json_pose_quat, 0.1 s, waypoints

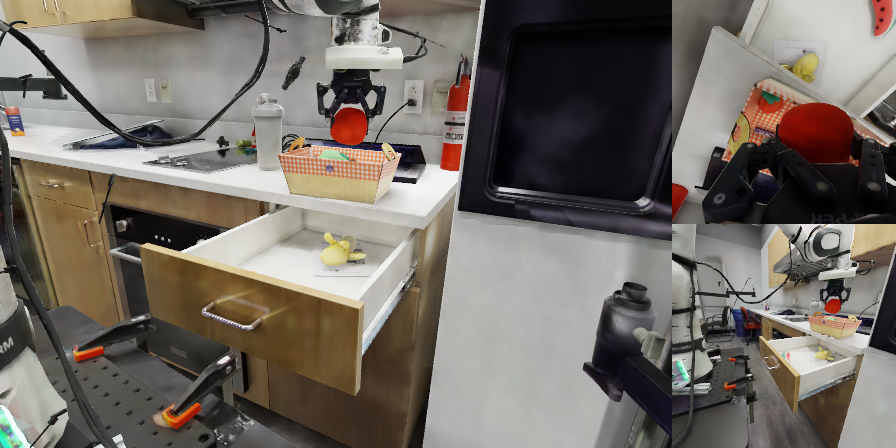R 662 -22 164, 19 14 -97, -61 79 -1, 68. Camera -51 -435 244, 80 50 -34, 53 -85 2
{"arm": {"position": [0.662, -0.022, 0.164], "rotation": [0.114, -0.323, 0.939, 0.035], "gripper": 0.068}}

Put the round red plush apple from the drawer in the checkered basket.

{"arm": {"position": [0.694, -0.005, 0.171], "rotation": [0.100, -0.324, 0.940, 0.040], "gripper": 0.028}}
